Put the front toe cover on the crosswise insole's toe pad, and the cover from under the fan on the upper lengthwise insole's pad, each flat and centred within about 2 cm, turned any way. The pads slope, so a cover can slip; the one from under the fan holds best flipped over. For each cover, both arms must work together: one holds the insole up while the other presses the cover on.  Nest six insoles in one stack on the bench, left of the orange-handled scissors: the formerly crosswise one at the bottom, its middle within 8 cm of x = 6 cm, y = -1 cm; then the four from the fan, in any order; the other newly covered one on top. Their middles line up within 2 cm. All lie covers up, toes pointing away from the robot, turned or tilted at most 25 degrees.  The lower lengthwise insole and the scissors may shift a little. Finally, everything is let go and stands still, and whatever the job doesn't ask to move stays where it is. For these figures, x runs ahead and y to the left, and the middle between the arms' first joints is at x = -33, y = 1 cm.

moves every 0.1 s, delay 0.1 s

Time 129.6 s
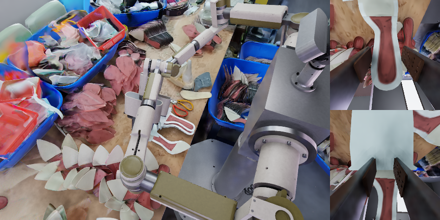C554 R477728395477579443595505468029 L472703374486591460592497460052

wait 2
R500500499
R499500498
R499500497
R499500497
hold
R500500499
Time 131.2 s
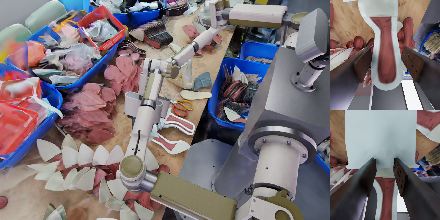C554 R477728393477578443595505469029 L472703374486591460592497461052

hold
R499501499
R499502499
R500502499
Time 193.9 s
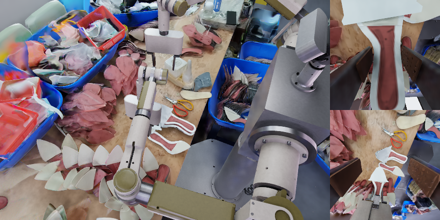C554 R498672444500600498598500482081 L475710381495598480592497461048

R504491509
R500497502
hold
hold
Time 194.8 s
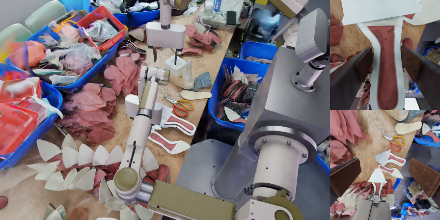C554 R500668447500600500599500483083 L475711382492598480594500465048

L507509508502490507490
L509510509503489508490
L511510511504488508490
L512510513505487508490
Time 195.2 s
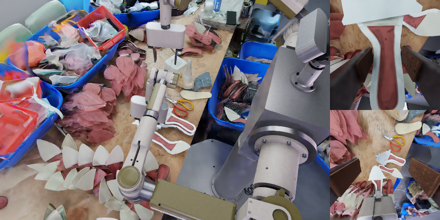C554 R500668447500600500599500483083 L478714385485597482598512481048

L515510515507487508490
L517509516508486508490
L518509516509485507490
L519508518510485507490
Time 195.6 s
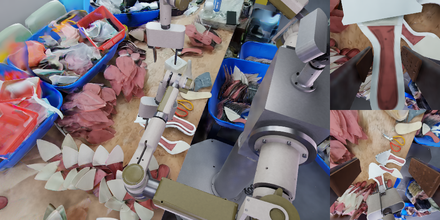C554 R500668447500600500599500483083 L484718391476597489597524505048

L521506518511484507490
L523504519512484506490
L523503519513485504490
L524502519514486503490
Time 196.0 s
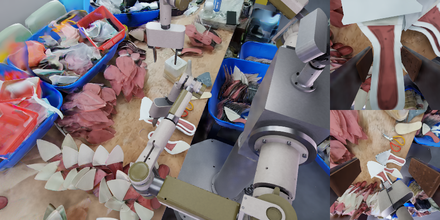C554 R500668447500600500599500483083 L492721399469595499589530534048

L524500519514486503490
L524499518514486501490
L524498517514487500490
L522496515513488500490
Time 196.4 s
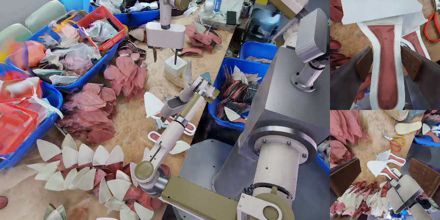C554 R500668447500600500599500483083 L502720407465593511578522558048

L521496514512489499490
L519496512510490499490
L517496510509492499490
L514496508508494498490
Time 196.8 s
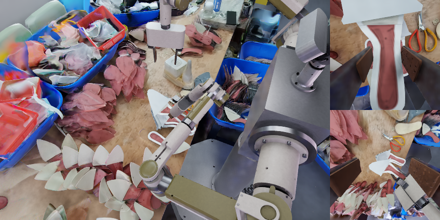C554 R500668447500600500599500483083 L510719412464591521567510573048

L510497506505496499490
L505498503503498500490
L503499502
hold
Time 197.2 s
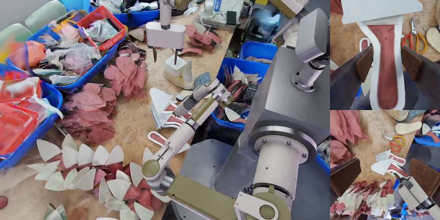C554 R500668447500600500599500483083 L514718414464590525564504577048

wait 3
L500503502500499500490
L499512507501497500490
L499522512503496500490
L500532514503494501490
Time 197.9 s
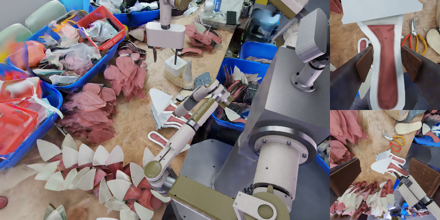C554 R500668447500600500599500483083 L514721416463589526561503579048

L502539513502493502490
L507543509502494502490
L509542504501494502490
L511537501500494502490
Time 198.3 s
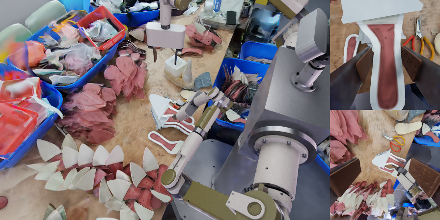C554 R500668447500600500599500483083 L514736421457587526553502585048

L511528499499496502490
L508518498
L504508499
hold
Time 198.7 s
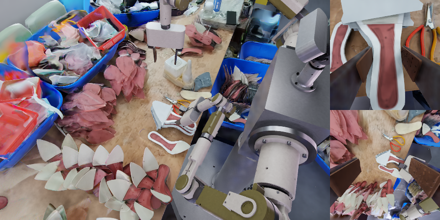C554 R500668447500600500599500483083 L517747421454586523549503587048

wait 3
L500500501
L500502501
L500503500
L500502500
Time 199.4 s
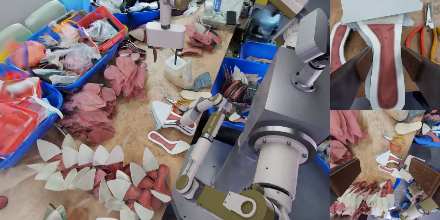C554 R500668447500600500599500483083 L517747421454586523549503587048

L500502500
hold
L500502500
L500502500
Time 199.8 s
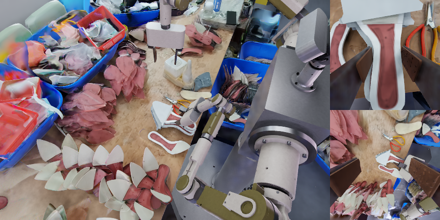C554 R500668447500600500599500483083 L517748421454586523549503587048

L500503500
L500503500
L500503500
hold
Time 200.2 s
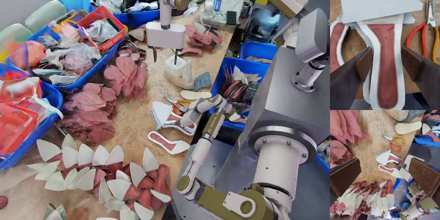C554 R500668447500600500599500483083 L517749421454586523549503587048

L499501500
L499502501
L499502501
L499502500
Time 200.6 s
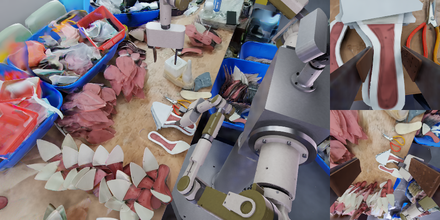C554 R500668447500600500599500483083 L517749421454586523549503587048

L500500500
L500500500
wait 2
L500500500500500500526
L500500500500500500526
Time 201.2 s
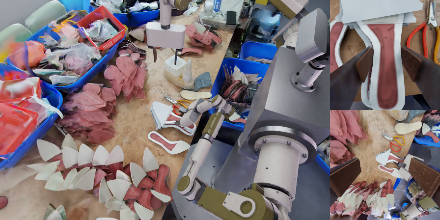C554 R500668447500600500599500483083 L517750422454586523549503587054

L500500500500500500514
hold
hold
hold
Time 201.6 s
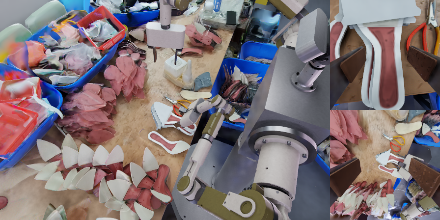C554 R500668447500600500599500483083 L517750422454586523549503587073

L499494500
L499487501
L496473500499500499500
L493462499499500497500
L488453498498500495500
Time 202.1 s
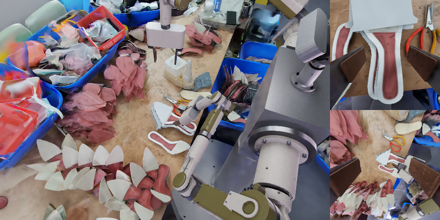C554 R500668447500600500599500483083 L516743421456587521549504587073

L484449495496500493500
L481447494496500493500
L481448494496500493500
L484460495497499495500
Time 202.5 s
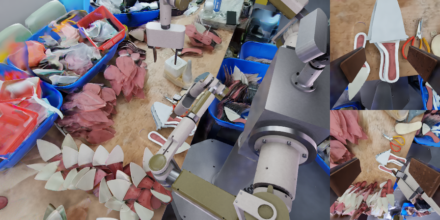C554 R500668447500600500599500483083 L511722419466593516550503587073

L487472497498499497500
L494487499
L497496500
hold
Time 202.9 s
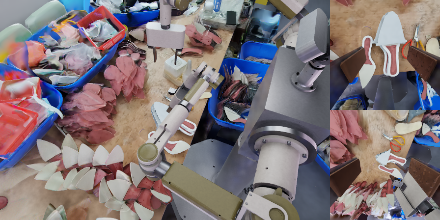C554 R500668447500600500599500483083 L508712418470594514550503587073

hold
hold
hold
hold
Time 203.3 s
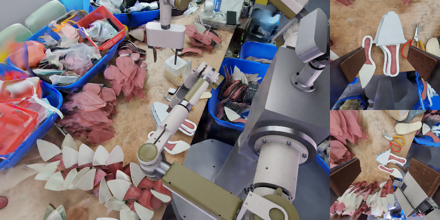C554 R500668447500600500599500483083 L508713418470594514550503587073

hold
hold
hold
hold
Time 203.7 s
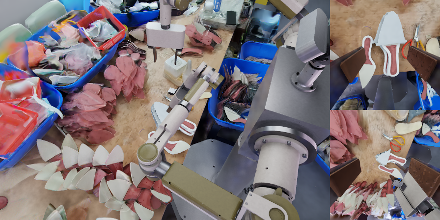C554 R500668447500600500599500483083 L508713418470594514550503587073

hold
hold
hold
hold
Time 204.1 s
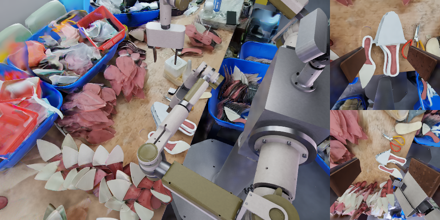C554 R500668447500600500599500483083 L508713418470594514550503587073

done
